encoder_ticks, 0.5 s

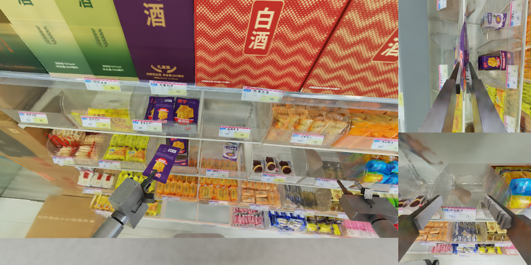R joints 119 -26 -29 84 -66 -72 -17, 357 -584 191, 92 -7 -38, -8 -100 0, 60. L joints -58 -79 152 -108 105 36 -2, 337 146 323, 88 -44 -18, -20 0 -98, 6. Torso joints 333. Base. Camera 84 2 904, 59 0 -81, 0 -100 0
3401,1748,1714,3001,1293,1231,1853,60,1383,1148,3777,824,3238,2458,2024,6,333,0,0,2048

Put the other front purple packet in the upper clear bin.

3401,1748,1714,3001,1293,1231,1853,60,1410,1013,3786,741,3263,2431,2230,0,333,0,0,2049
